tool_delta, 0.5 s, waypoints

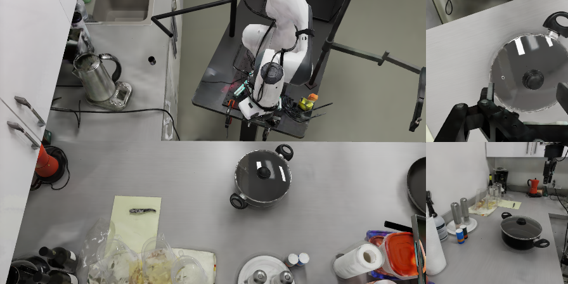R 179 1157 657, 1 100 3, 95 0 -31, 72. Camera 1518, 0 89 46, 100 0 0

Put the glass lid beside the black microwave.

R419568659501496477500
